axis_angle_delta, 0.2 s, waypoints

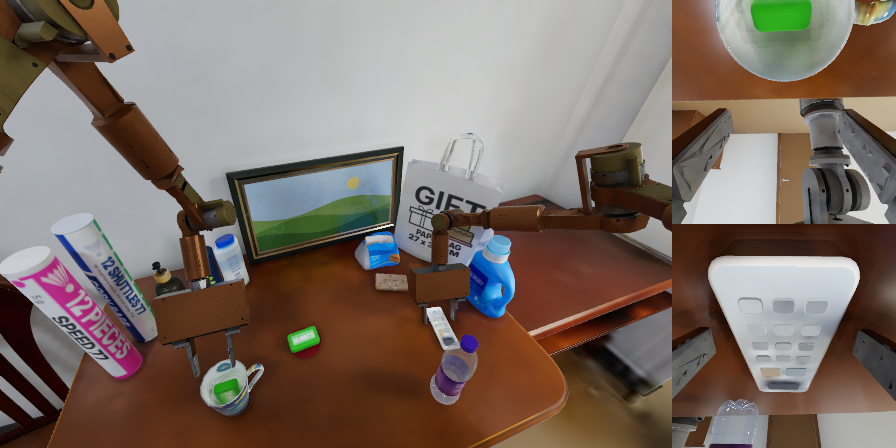R 537 -294 21, -42 -6 -91, 14 -99 0, 78. L 330 237 180, -60 -18 -78, 28 -96 0, 57. Base. Camera 71 2 716, 80 0 -61, 0 -100 0

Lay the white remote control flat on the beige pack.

right position: 0.0 0.0 0.0; gripper: 3.9
left position: 0.0 0.0 0.0; rotation: -0.95 -0.22 -0.21 0.1; gripper: 5.6
